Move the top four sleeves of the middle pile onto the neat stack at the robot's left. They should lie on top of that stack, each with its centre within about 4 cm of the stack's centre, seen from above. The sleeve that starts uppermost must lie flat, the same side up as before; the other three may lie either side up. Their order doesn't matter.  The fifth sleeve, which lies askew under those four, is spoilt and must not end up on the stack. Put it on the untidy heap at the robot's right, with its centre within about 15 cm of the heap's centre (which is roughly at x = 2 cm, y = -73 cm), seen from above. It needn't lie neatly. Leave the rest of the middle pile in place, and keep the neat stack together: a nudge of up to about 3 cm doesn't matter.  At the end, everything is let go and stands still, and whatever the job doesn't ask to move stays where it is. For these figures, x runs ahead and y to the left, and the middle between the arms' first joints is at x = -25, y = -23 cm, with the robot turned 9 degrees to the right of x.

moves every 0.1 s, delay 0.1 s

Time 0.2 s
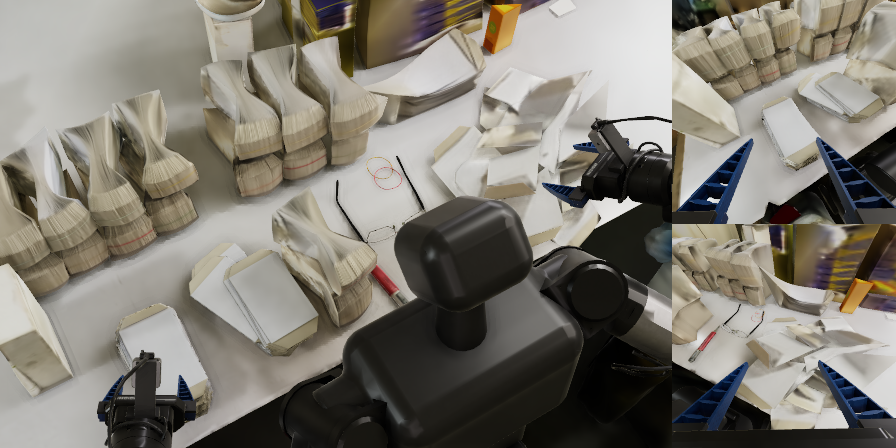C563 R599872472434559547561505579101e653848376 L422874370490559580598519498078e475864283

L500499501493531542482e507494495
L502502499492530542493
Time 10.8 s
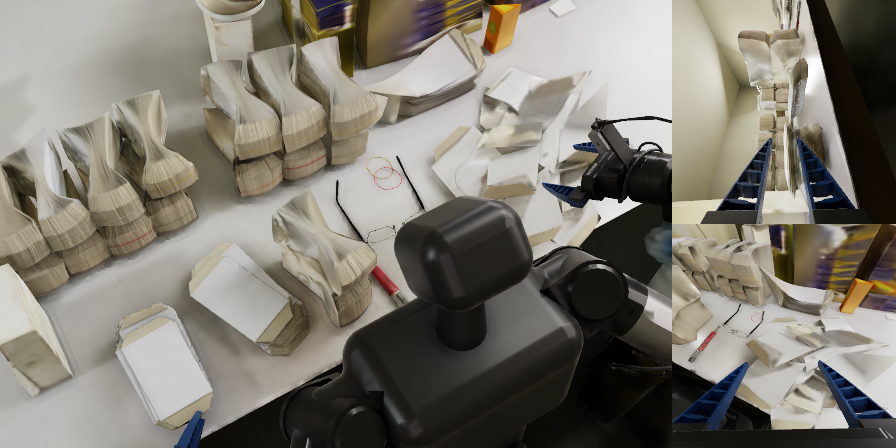C563 R599872472434559547561505579101e653848376 L440898361525504597501600495035e476857280

L514474503496494504524
L517467505496494505513
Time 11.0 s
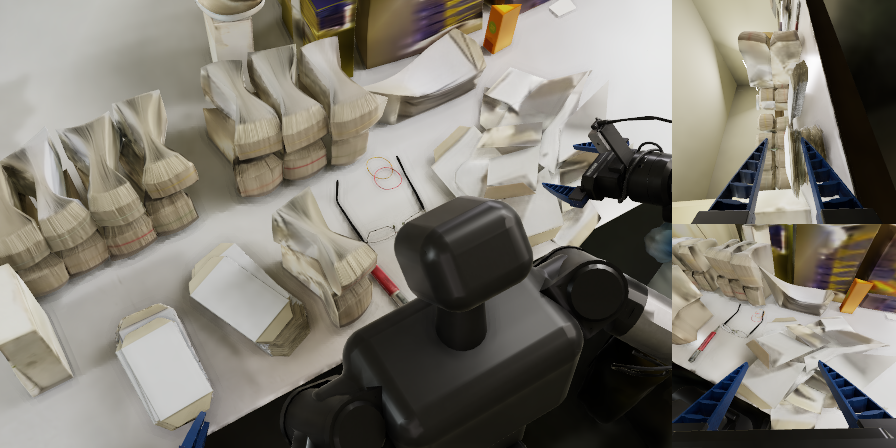C563 R599872472434559547561505579101e653848376 L442895361522507597500600493051e480853277

L517468505496494505500e530462487
L516468505496494504500e530462491
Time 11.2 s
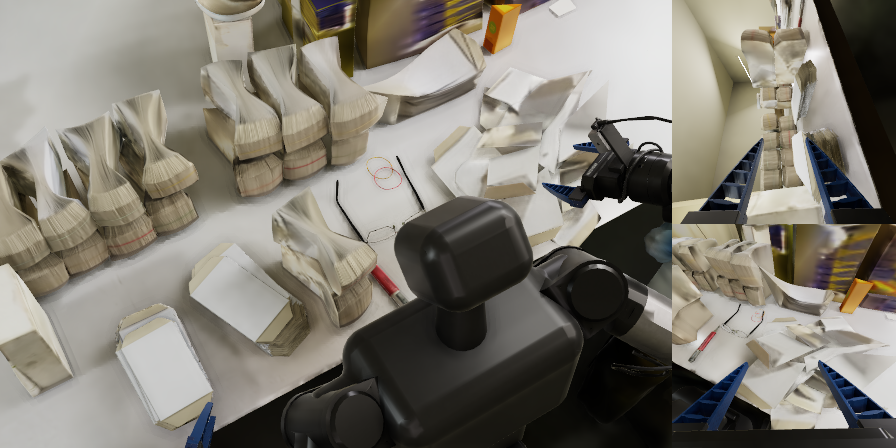C563 R599872472434559547561505579101e653848376 L446888362518510598496599490058e487846274

L517469505496495504500
L510481503498497503500
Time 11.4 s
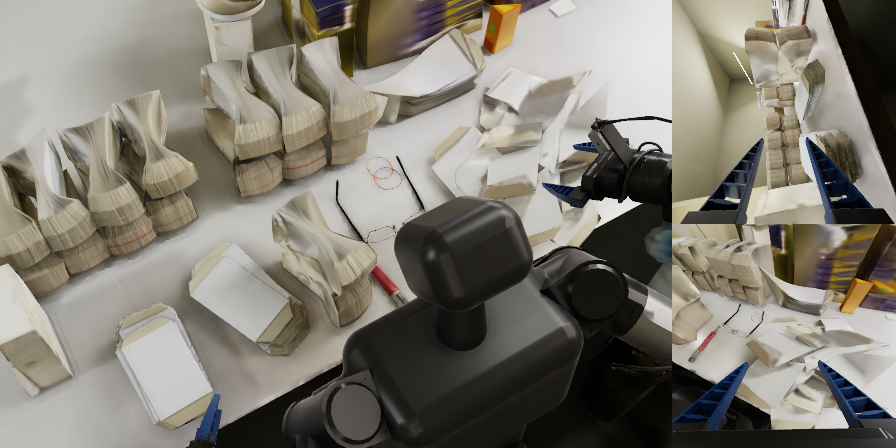C563 R599872472434559547561505579101e653848376 L449882363514513598493599487058e492839272

L502494500
hold
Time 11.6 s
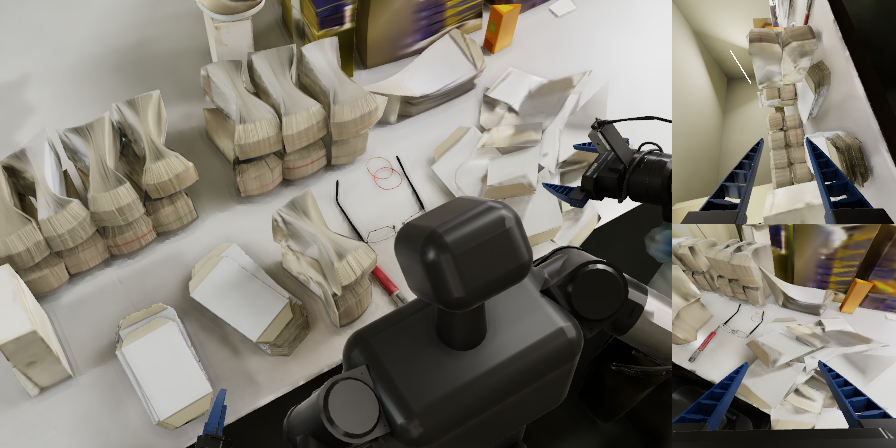C563 R599872472434559547561505579101e653848376 L451879364512515598492599486058e496836271

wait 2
L500504502499499500500e501501500
L503515508496499499500e502505501
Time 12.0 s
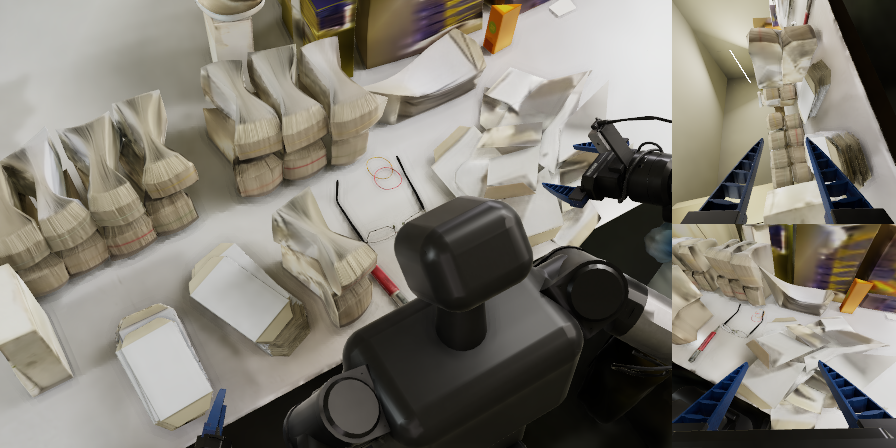C563 R599872472434559547561505579101e653848376 L450879364511515598492599486058e496836271

L509528517493499499500e502511501
L511535525493498500500e503517502
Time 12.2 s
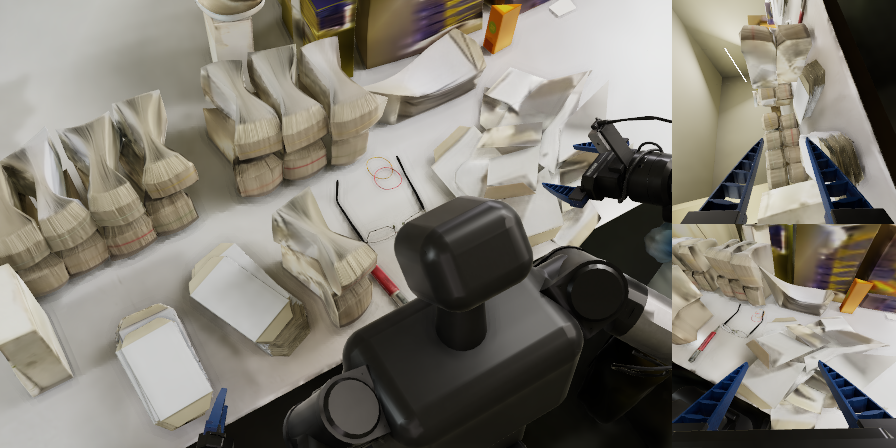C563 R599872472434559547561505579101e653848376 L452885367510521597492598480058e496838271

L511536531493497501500e503521504
L510532536494496503500e502523505
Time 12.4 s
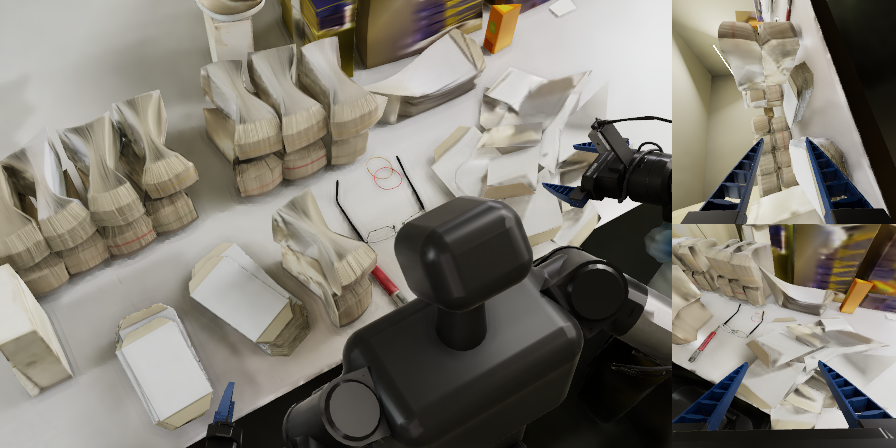C563 R599872472434559547561505579101e653848376 L454892371508526596492597475058e497841272

L508522539496496506500e502523506
L506511540498495507500e502523506
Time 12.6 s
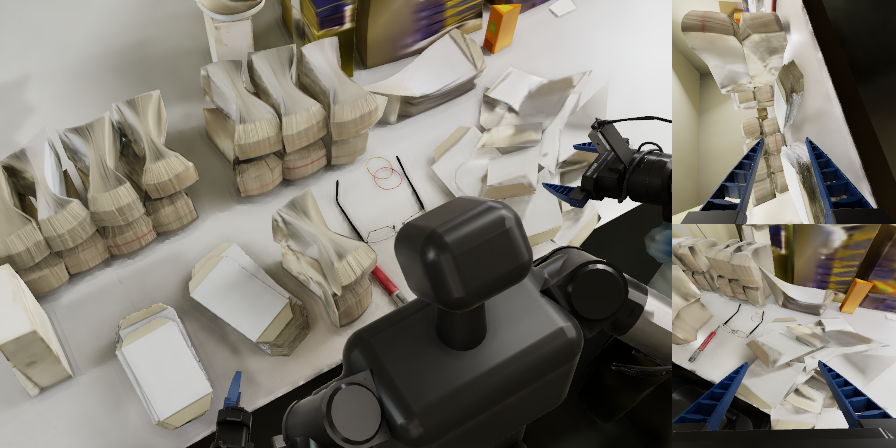C563 R599872472434559547561505579101e653848376 L456900380503531595489594469058e497847273

L502500538501494508500e502521507
L500492533503494508500e502519506
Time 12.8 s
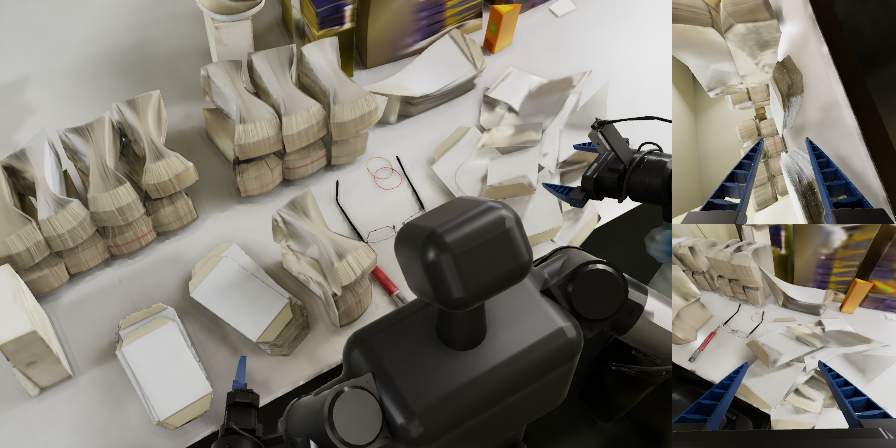C563 R599872472434559547561505579101e653848376 L456900386498532595486594468058e498850274

L500489525504495506500e501515505
L501491516503498503500e500509503
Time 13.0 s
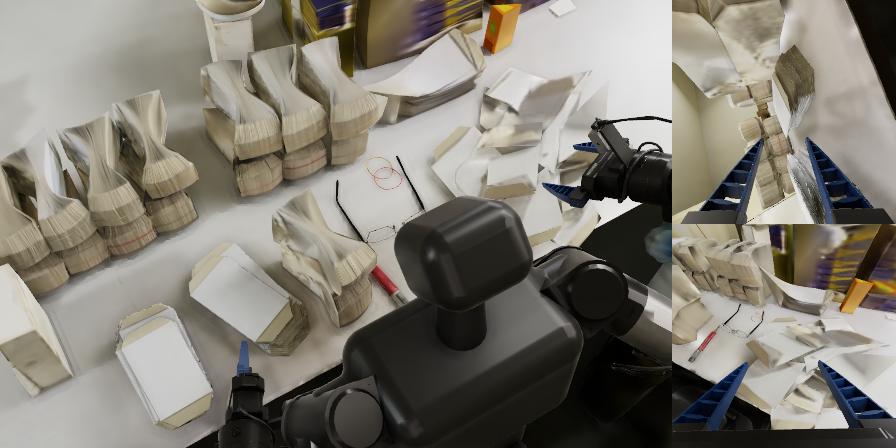C563 R599872472434559547561505579101e653848376 L456899392492529595482594469058e498853275

L501496507e500505502
L500498502
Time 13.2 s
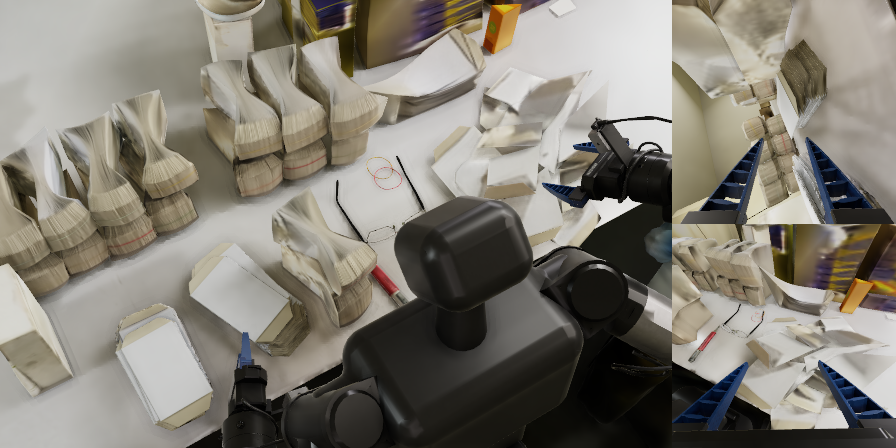C563 R599872472434559547561505579101e653848376 L456898394490528596481594471058e498855276

hold
hold
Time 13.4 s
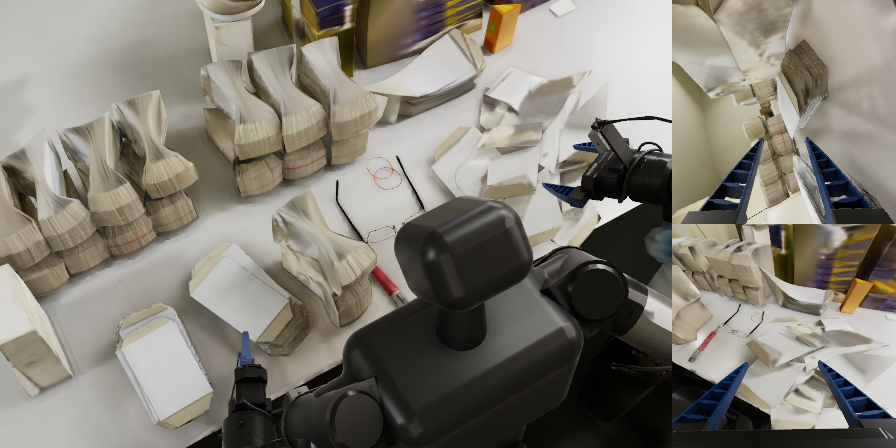C563 R599872472434559547561505579101e653848376 L456897395490528596481594471058e498855276

hold
L500502505
L500505509
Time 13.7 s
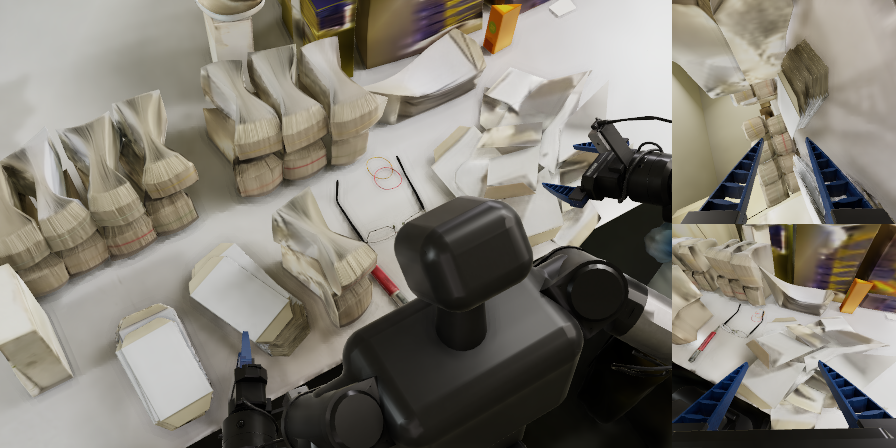C563 R599872472434559547561505579101e653848376 L456897395490528596481594471058e498855276

L501508510
L500509510
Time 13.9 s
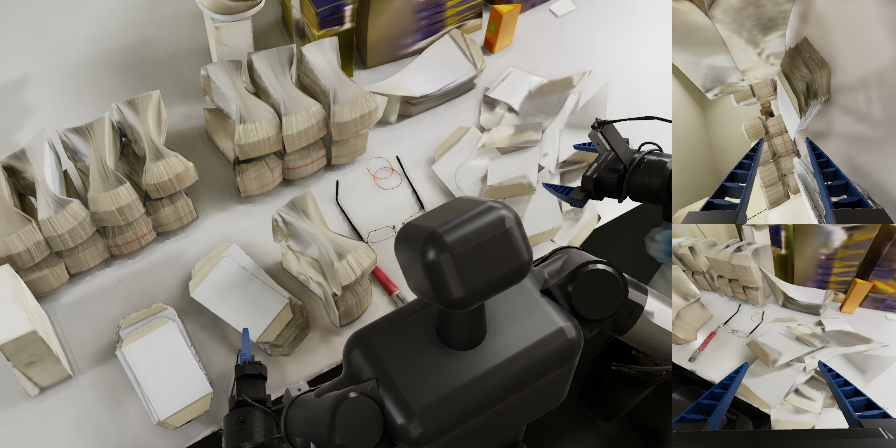C563 R599872472434559547561505579101e653848376 L456898397490527596481594471058e496857276

L501507511
L502505512500500500500
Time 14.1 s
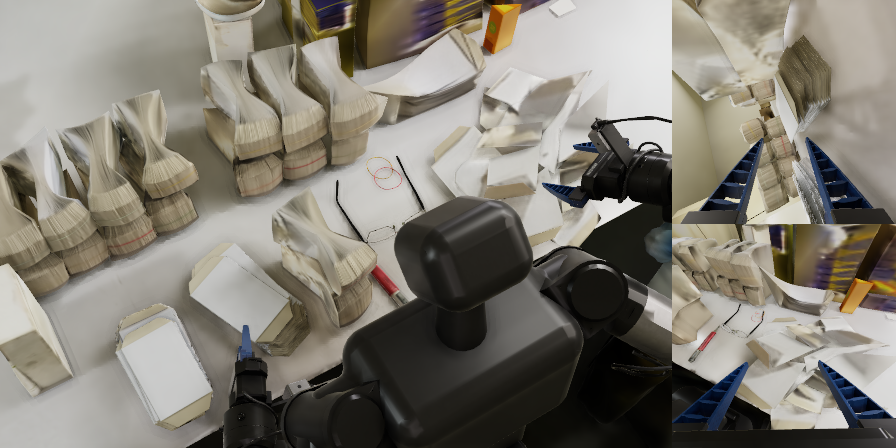C563 R599872472434559547561505579101e653848376 L456900399490527596481594471058e493858277

L503503512
L503503512
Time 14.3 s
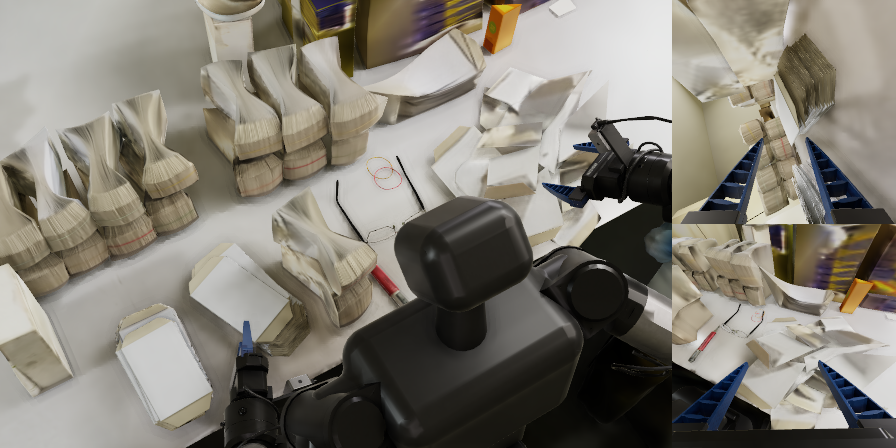C563 R599872472434559547561505579101e653848376 L456901402489527596481594471058e489859278

L504502513
L504501513
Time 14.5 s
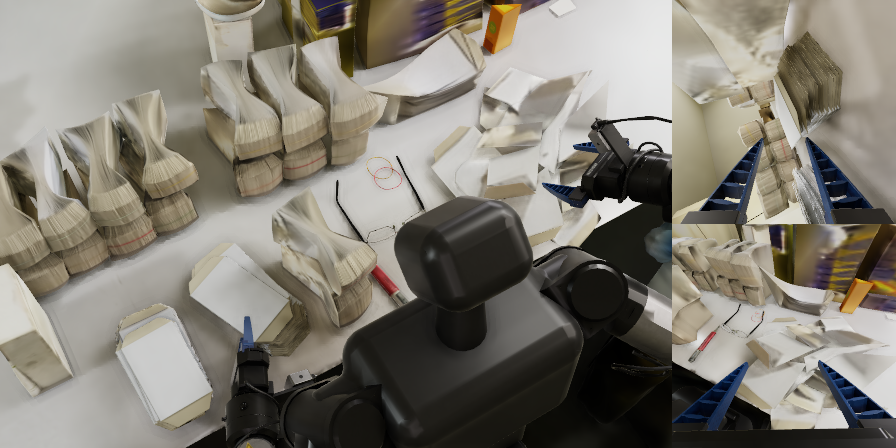C563 R599872472434559547561505579101e653848376 L456901404489527596481594471058e485859278

L504500508500501500460
L503500503500501500460
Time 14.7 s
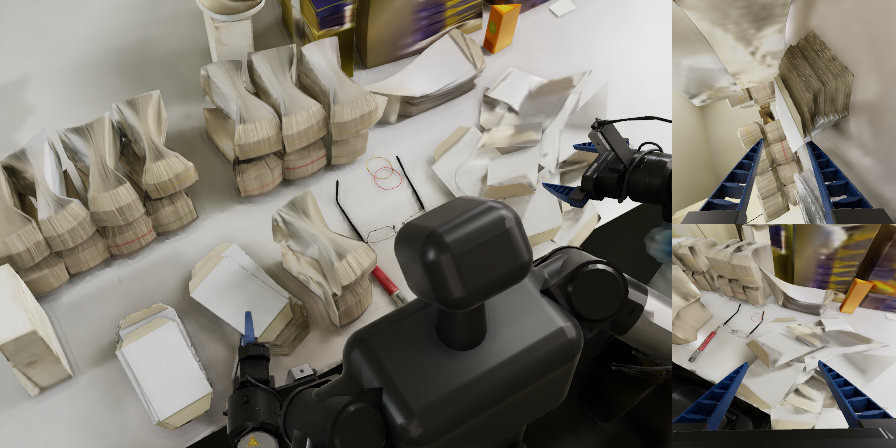C563 R599872472434559547561505579101e653848376 L457901406489527596481594471051e480858279

L502501500500500500460
L501501500500500500475
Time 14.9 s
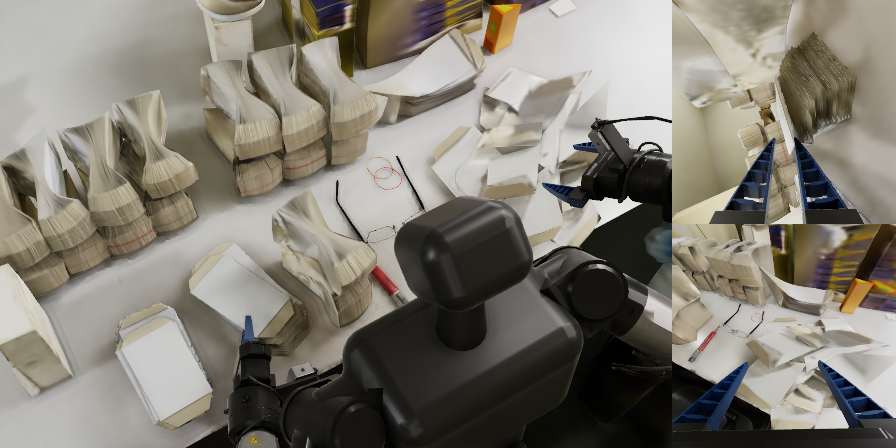C563 R599872472434559547561505579101e653848376 L457901406490527596481594471017e479858279

L501501500500500500490
hold
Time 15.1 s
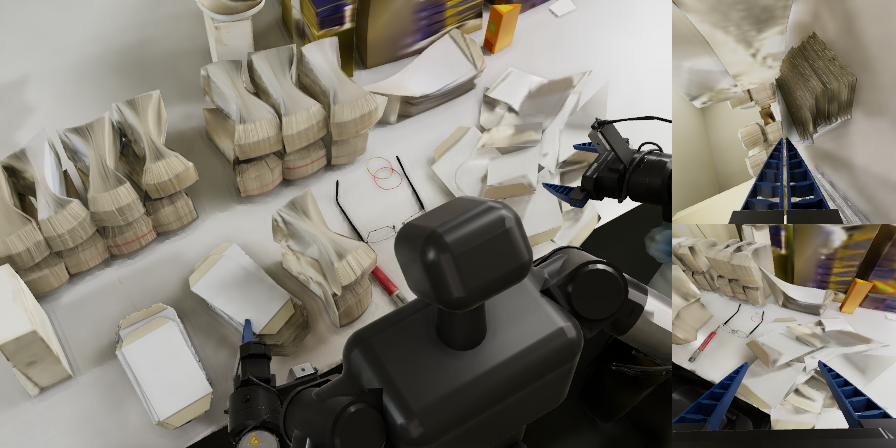C563 R599872472434559547561505579101e653848376 L457901406489527596481594471003e479858279

hold
hold
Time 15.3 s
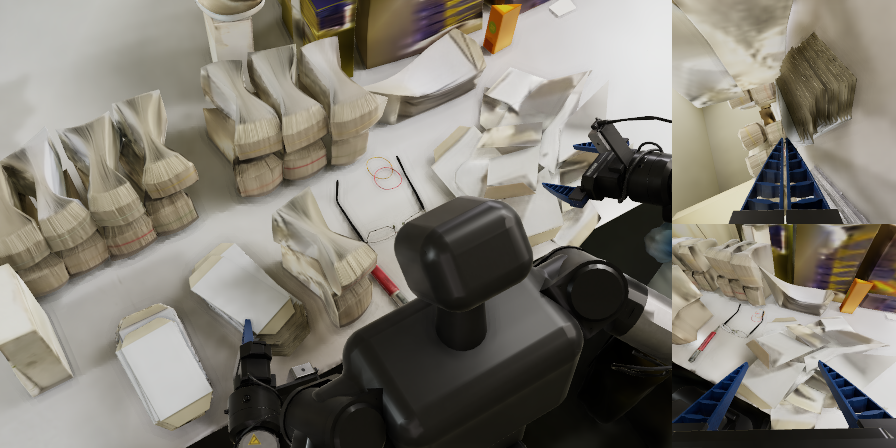C563 R599872472434559547561505579101e653848376 L457901406489527596481594471002e479858279

L501494500
L501487501
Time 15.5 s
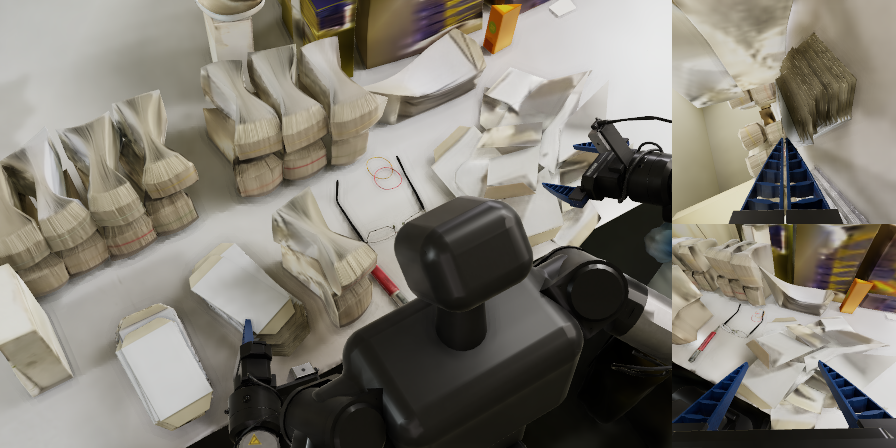C563 R599872472434559547561505579101e653848376 L457901406489527596481594471002e477857279

L501479502501502499498
L500474502502504498499
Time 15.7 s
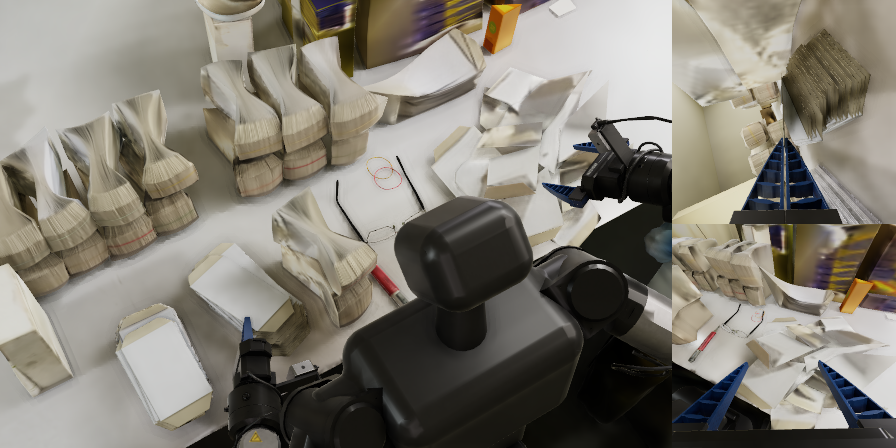C563 R599872472434559547561505579101e653848376 L457898407490527596481594472001e475855279

L494467504504508496499
L491463506505511495499e499503501
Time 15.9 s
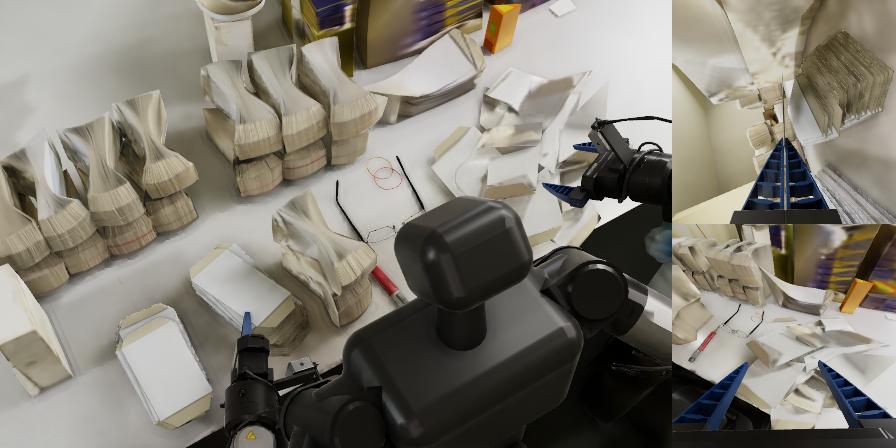C563 R599872472434559547561505579101e653848376 L458892407495525597483595474001e473852278

L485460507506512495499
L486459509507514494499
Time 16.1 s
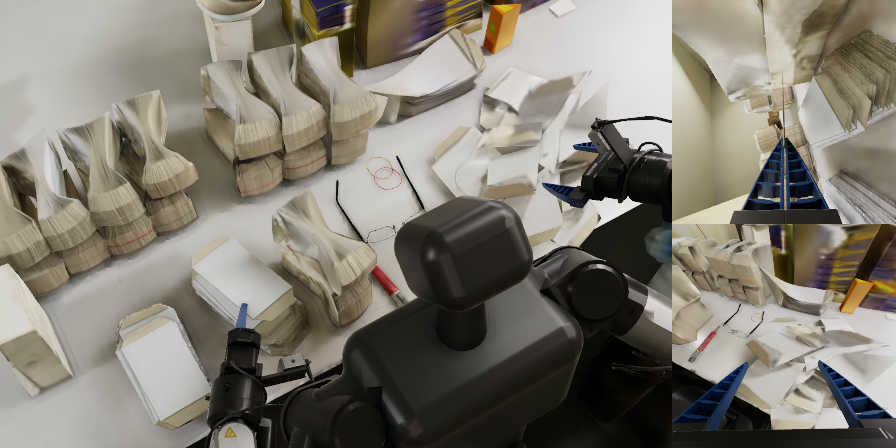C563 R599872472434559547561505579101e653848376 L457885409506522597486597479001e473853279

L486457509508513494499
L487457510507512495499
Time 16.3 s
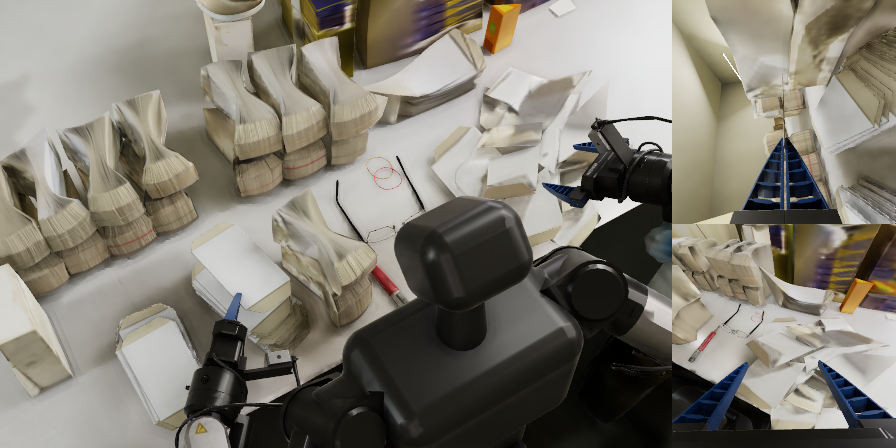C563 R599872472434559547561505579101e653848376 L454877410517517597490598485001e469856282

L492454511505510496499
L496450512504507498499
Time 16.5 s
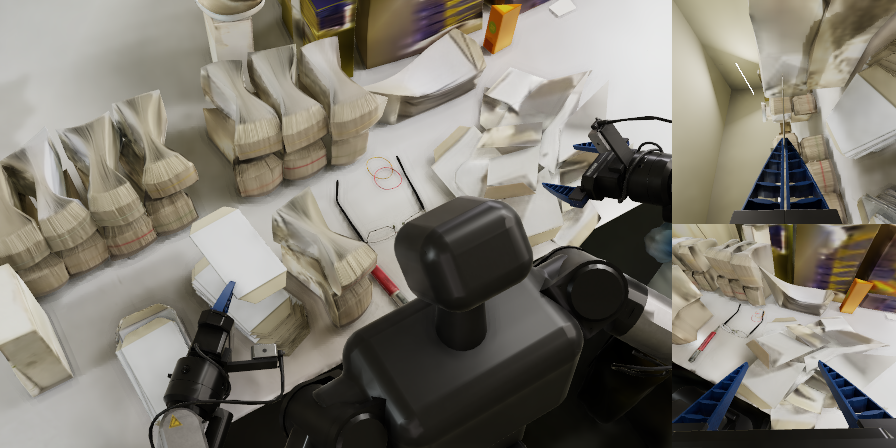C563 R599872472434559547561505579101e653848376 L452868412526512596494599489001e464856285

L501448512502505500499
L503446513501503501499
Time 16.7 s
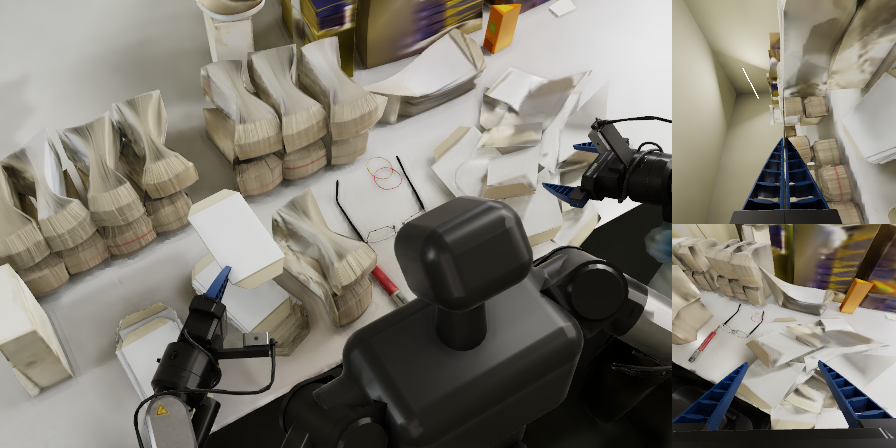C563 R599872472434559547561505579101e653848376 L452858415530510595495600491001e458853287

L504445513502503501499
L505446512502504500499
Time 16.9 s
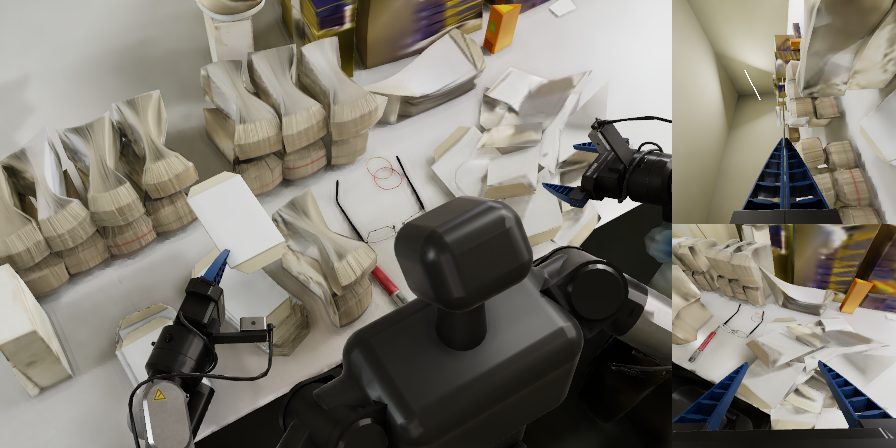C563 R599872472434559547561505579101e653848376 L453847417532509594496600492001e453848289

L504446513501503500499
L503445513501503501499
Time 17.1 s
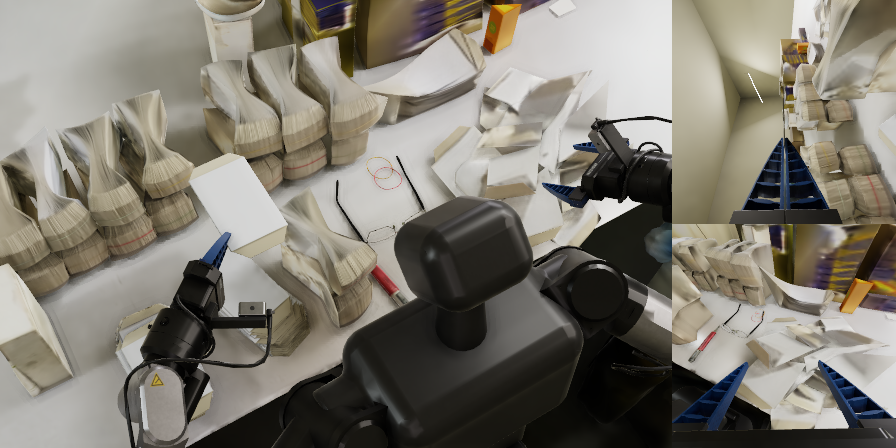C563 R599872472434559547561505579101e653848376 L454836420535508593497600493001e448842291

L502467507
L501489502
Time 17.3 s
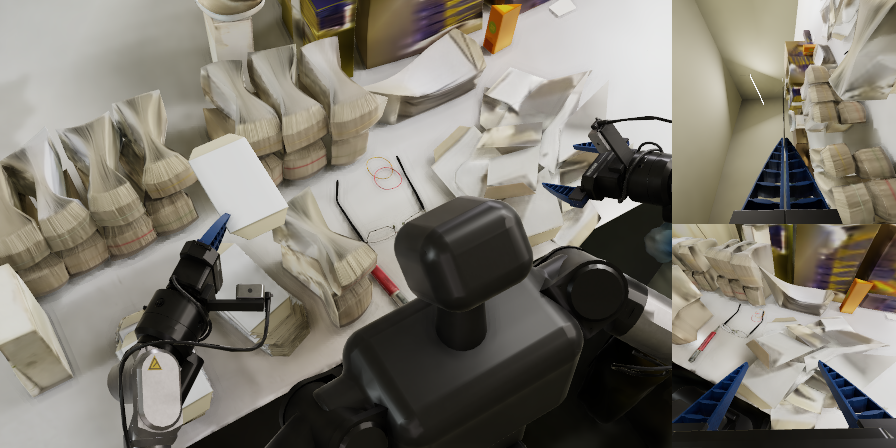C563 R599872472434559547561505579101e653848376 L454827422536507593496600493002e444837294

hold
hold
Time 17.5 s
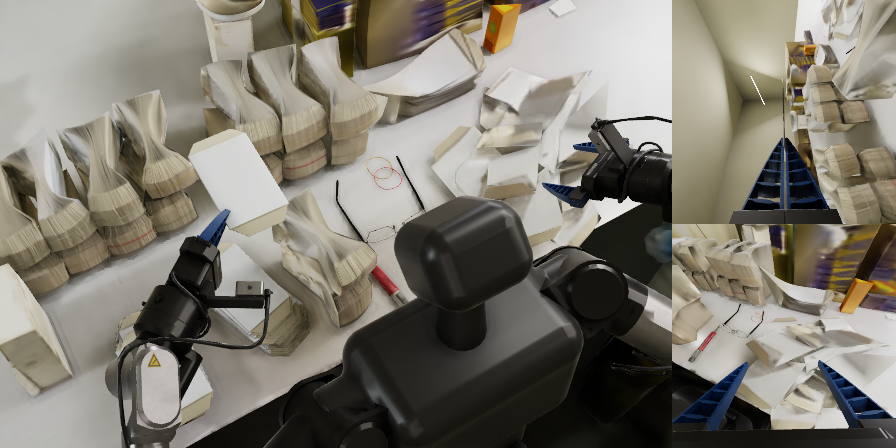C563 R599872472434559547561505579101e653848376 L455826422537507593496600494002e444836294

L499498501e500501501
L496498502501499499499e499504502
L492498503502498497499e499509503
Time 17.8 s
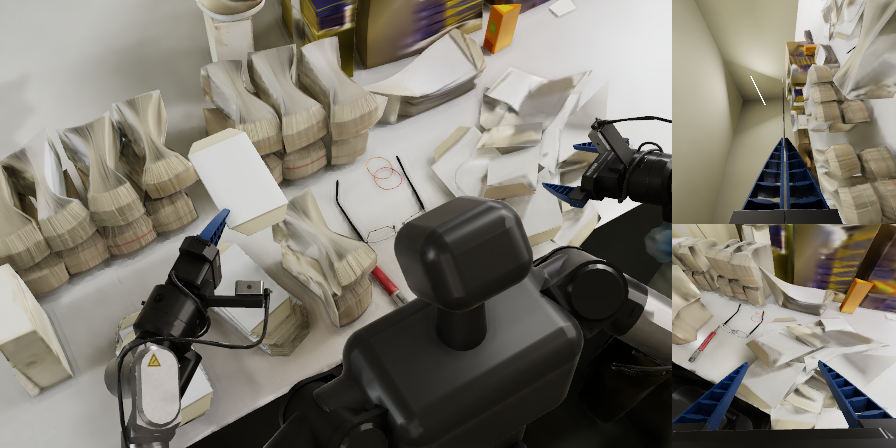C563 R599872472434559547561505579101e653848376 L454825423537507593496600494002e444836295

L488497504504498495499e498514504
L486497506504498494499e497517507
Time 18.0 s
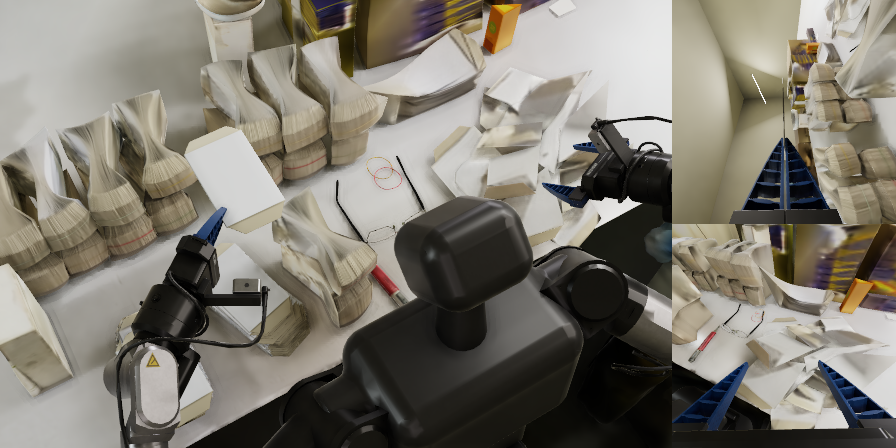C563 R599872472434559547561505579101e653848376 L452825424535504593499600496002e443839296

L485498509504497493499e496521510
L485498512505498492499e495524514
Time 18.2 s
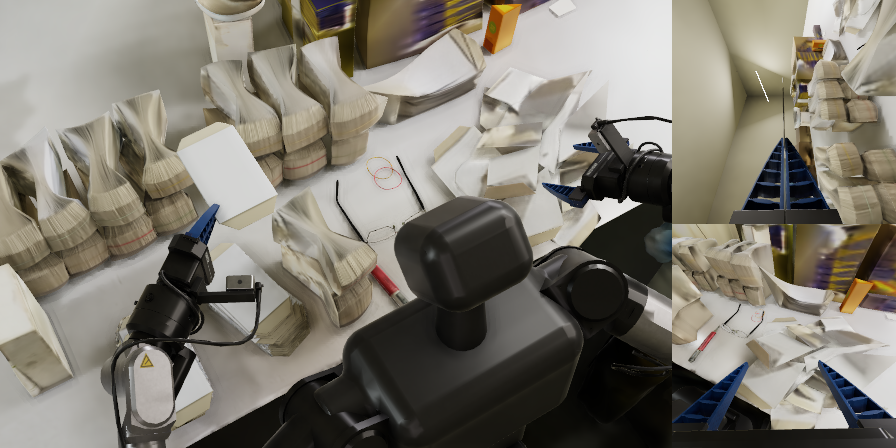C563 R599872472434559547561505579101e653848376 L450825425534501594503600498002e442842297

L486499515506499490499e493526519
L489500520505500489499e492528524
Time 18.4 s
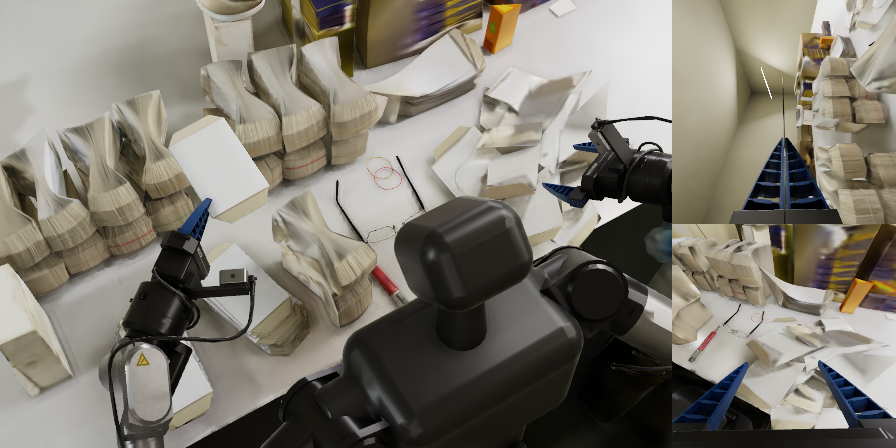C563 R599872472434559547561505579101e653848376 L447825428533496594510600501002e441847300

L495502525504502489499e491528530
L502503531504504489499e490527535
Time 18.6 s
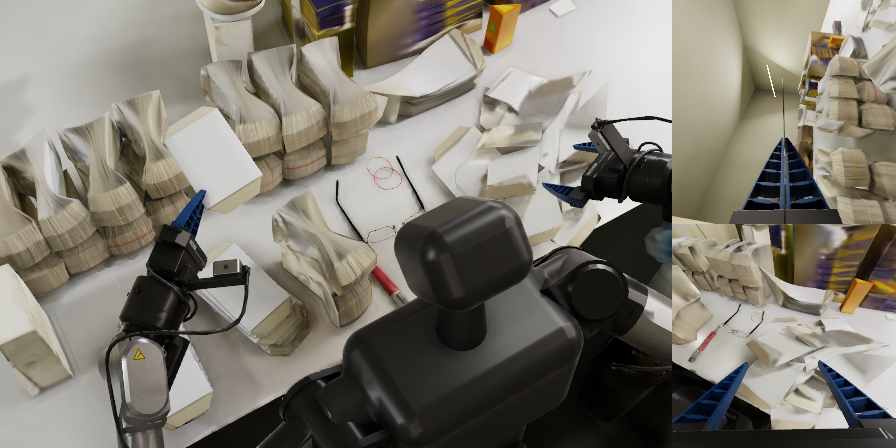C563 R599872472434559547561505579101e653848376 L445825432532491594518598504002e440853306

L510505538504506489499e491526541
L520505543503507489499e491523547
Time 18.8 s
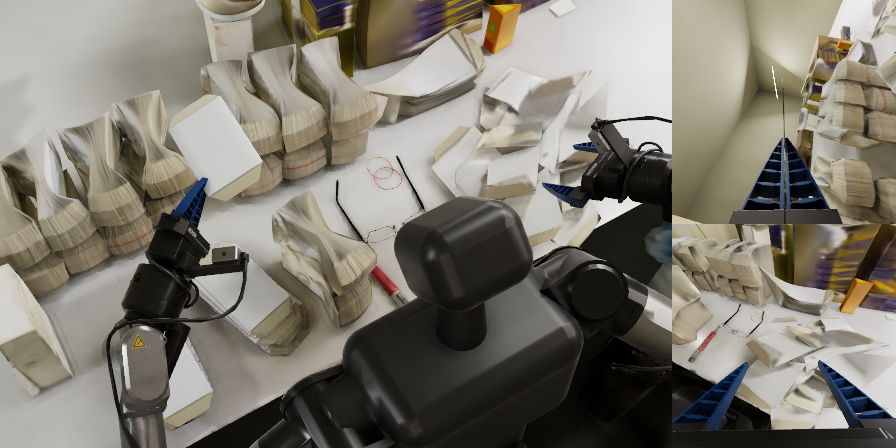C563 R599872472434559547561505579101e653848376 L446827439534486593526596505002e438858313

L532505548501510490499e492519552
L545504551500512493499e493514558
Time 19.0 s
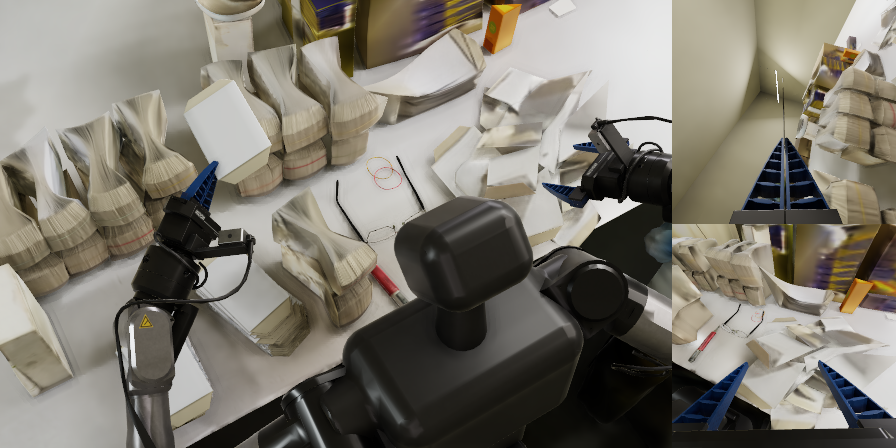C563 R599872472434559547561505579101e653848376 L452829451539482590536593503002e437864326

L557504553499514495499e495508561
L569504552497516497499e498501564
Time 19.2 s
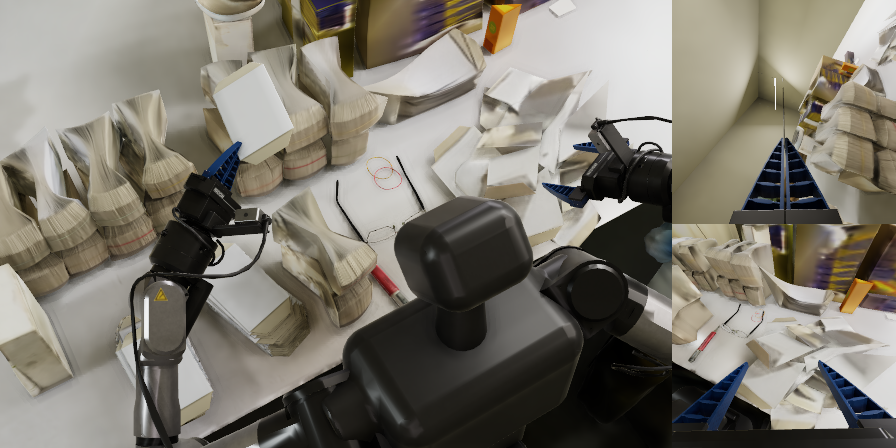C563 R599872472434559547561505579101e653848376 L461830458545481587539592500002e436865335

L579504548496517500499e501495565
L588505543496517504499e505488565
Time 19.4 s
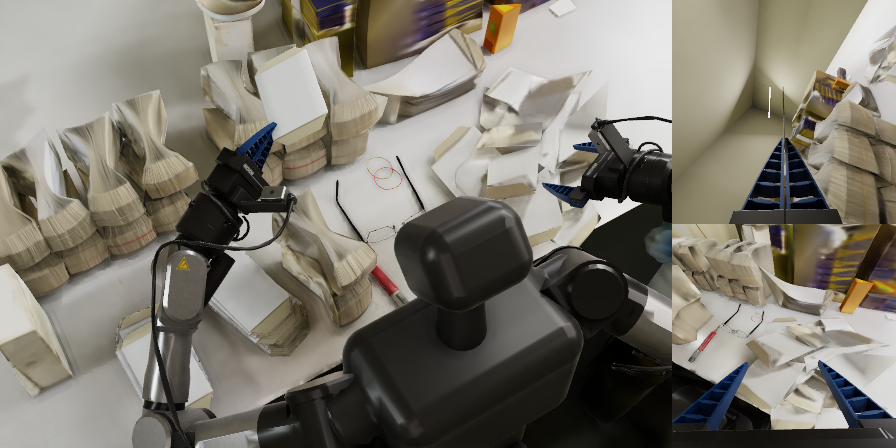C563 R599872472434559547561505579101e653848376 L475831468555483582540592493002e437865348

L594508536496517507499e508482563
L597511528496516511499e512477560
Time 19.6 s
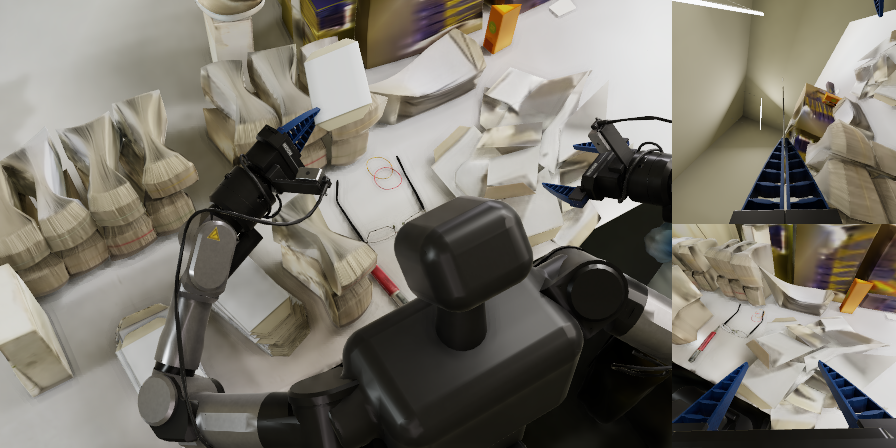C563 R599872472434559547561505579101e653848376 L499834478567489573533593484002e439861364

L595516520496515514499e516473557
L591520513497515516499e519470552
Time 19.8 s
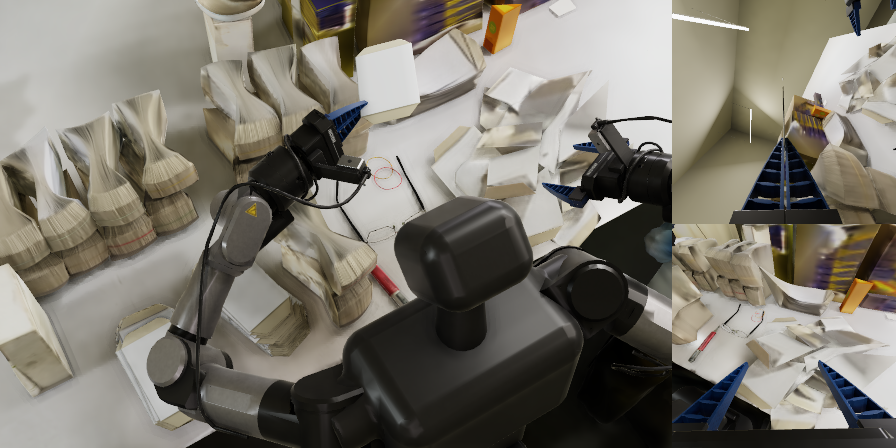C563 R599872472434559547561505579101e653848376 L514836481573496568525594479002e441858373

L583525508498513518499e522467547
L573529504499511519499e523466541
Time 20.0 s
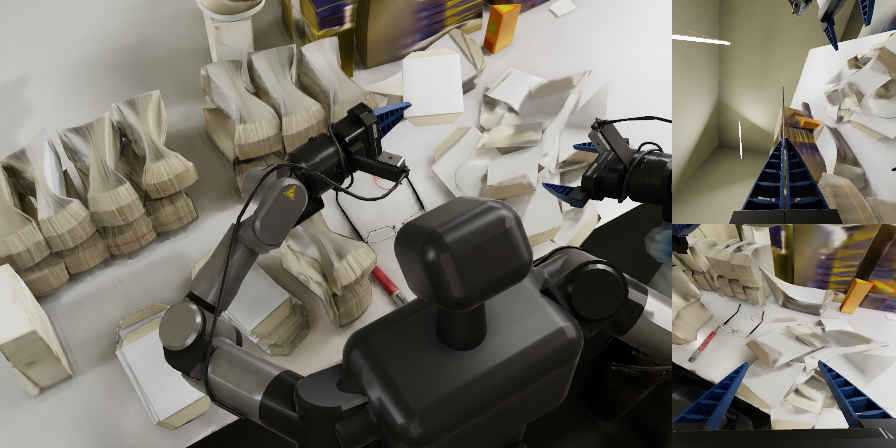C563 R599872472434559547561505579101e653848376 L536842483581509558508596475002e447850386

L563531501500510520499e525466536
L552532499500508521499e525467530
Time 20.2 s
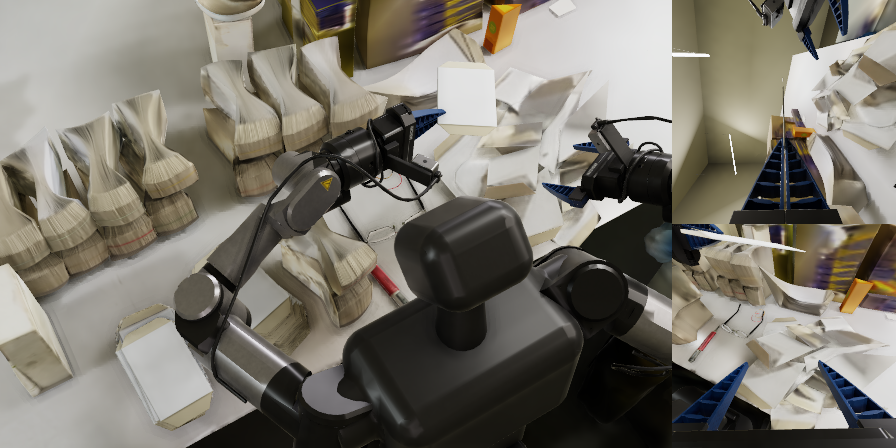C563 R599872472434559547561505579101e653848376 L546847483582518554496597475002e451845391

L541530499501506520499e525469525
L531528500503506518499e523472520
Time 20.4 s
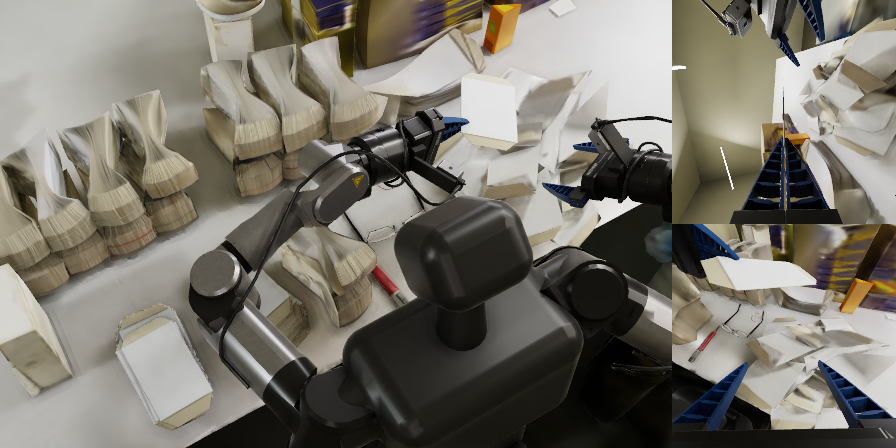C563 R599872472434559547561505579101e653848376 L556854482581529550480595476002e456838397

L522525501503505516499e521476515
L515521501503503514499e518479512
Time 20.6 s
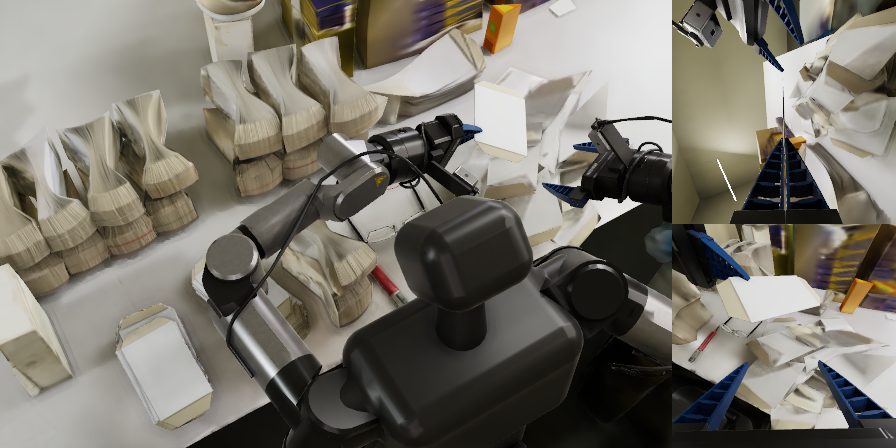C563 R599872472434559547561505579101e653848376 L562860482579538548468592479002e461833400

L511516501503502512499e515483509
L507511502502501509499e512488506
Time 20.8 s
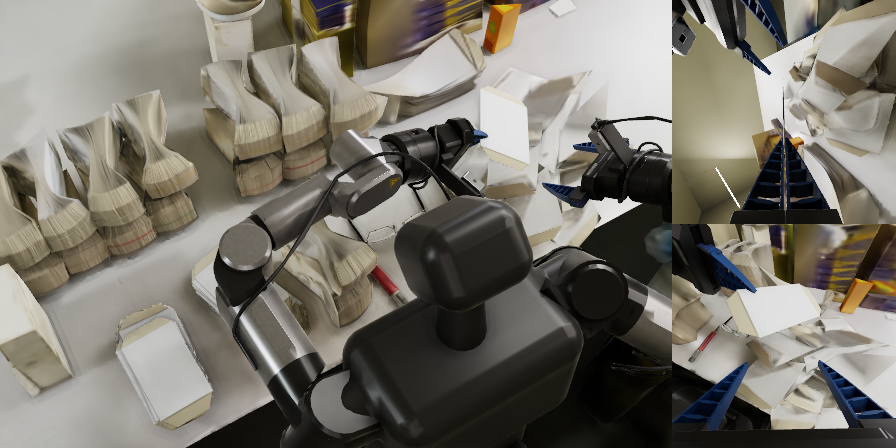C563 R599872472434559547561505579101e653848376 L565865482575546547457589483002e465828403

L504506501501501505499e507493503
L501503500e503497501
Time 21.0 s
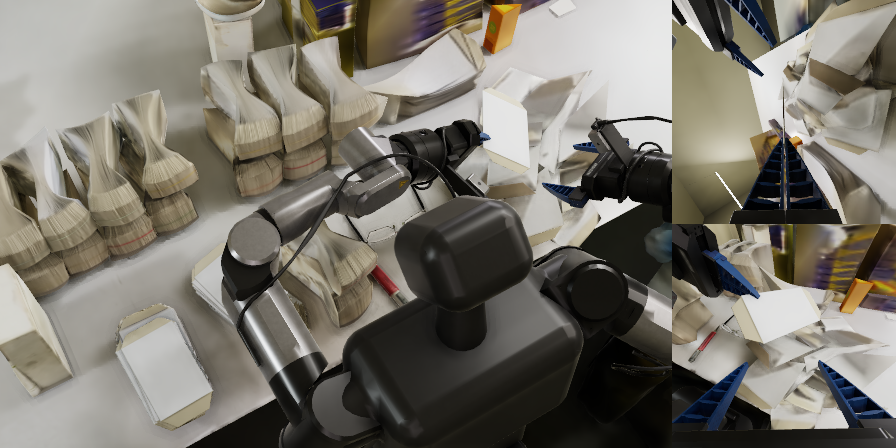C563 R599872472434559547561505579101e653848376 L566866483574548547453587484002e467827403

hold
hold
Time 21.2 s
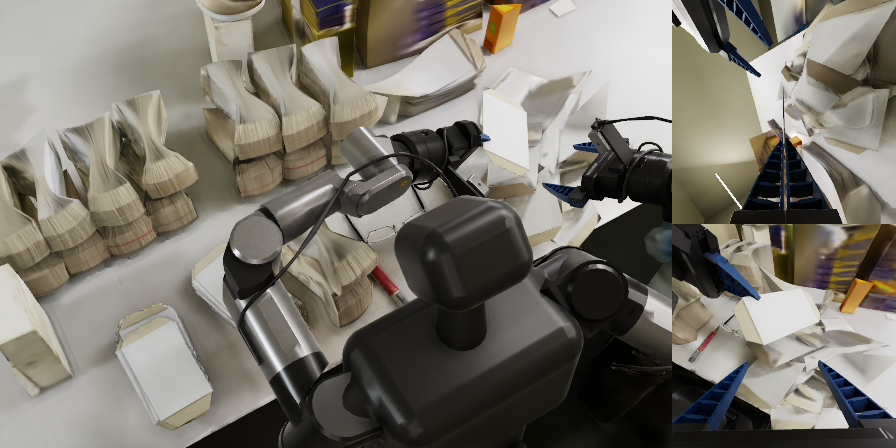C563 R599872472434559547561505579101e653848376 L566866483574549547453587484002e467826404

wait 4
L502505501
L504511501
